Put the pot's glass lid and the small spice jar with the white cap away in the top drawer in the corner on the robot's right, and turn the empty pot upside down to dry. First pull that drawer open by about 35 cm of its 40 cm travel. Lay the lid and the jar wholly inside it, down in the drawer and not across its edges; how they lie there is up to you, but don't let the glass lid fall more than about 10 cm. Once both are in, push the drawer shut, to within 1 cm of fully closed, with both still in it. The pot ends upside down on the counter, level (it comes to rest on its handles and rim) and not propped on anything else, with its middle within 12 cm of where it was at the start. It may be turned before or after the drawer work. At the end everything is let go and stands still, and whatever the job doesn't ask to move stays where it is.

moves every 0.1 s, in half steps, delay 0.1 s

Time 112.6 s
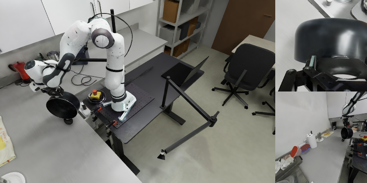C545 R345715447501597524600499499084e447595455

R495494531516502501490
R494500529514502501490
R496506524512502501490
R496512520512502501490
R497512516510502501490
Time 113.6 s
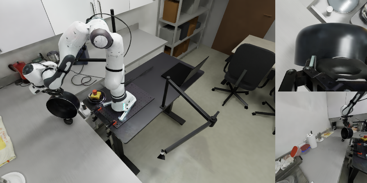C545 R344715449501594533600499499084e445595455

R499512512
R499512512
R499512512
R499512512
R499512512
R499512512
R499512512
R499512512
R498514498504504502490
R498514482506504501490
R497514464510504501490
R495514448512502501490
R496516432512502501490
R495518422512502501490
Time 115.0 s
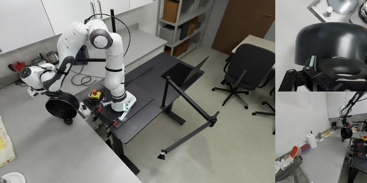C545 R344715443501593537600500499084e443595454

R495522416508502499490
R494526414506504499490
R494526436
R493530438
R493532438
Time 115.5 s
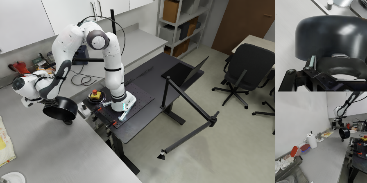C545 R344715425500592539600501499084e436597452

R495532442
R495536438504502498490
R495540438502502496490
R495540444
R497544446502502496490
